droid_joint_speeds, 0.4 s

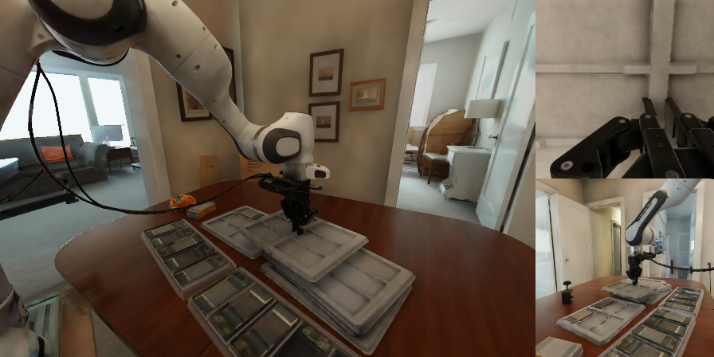R joints -6 32 -3 -104 -1 136 -6, 642 -109 92, -1 -4 -100, 3 100 -4, 16. Camera 181 -494 438, 64 72 -29, 74 -67 -2

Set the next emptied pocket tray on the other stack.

[-0.25, 0.20, -0.04, 0.30, 0.04, -0.10, -0.21, 1.00]
